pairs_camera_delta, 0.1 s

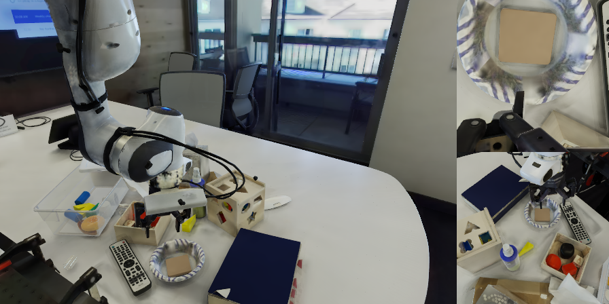R -174 213 771, -12 88 45, -91 8 -40, 76. Camera 642, -1 -90 -44

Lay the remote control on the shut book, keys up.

position x=-92 y=-5 z=-16 rotation rx=-0.6 ry=-7.0 rz=-10.6 grip=-2
